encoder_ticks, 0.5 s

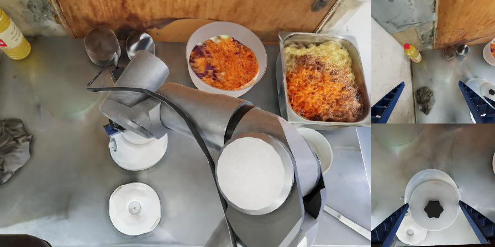R joints 51 -160 -60 -105 67 -49 123, 413 -123 184, 19 11 -98, 47 -89 -1, 100. L joints 24 164 39 -55 -31 -71 -94, 537 219 506, 57 -8 -82, -14 -99 0, 101. Camera 156 -211 873, 35 -5 -94, -1 -100 5
2623,229,1370,849,2811,1487,3443,100,2318,3912,2492,1424,1692,1243,973,101

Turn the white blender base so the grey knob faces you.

2652,252,1342,863,2798,1477,3291,60,2318,3912,2492,1424,1692,1243,973,101
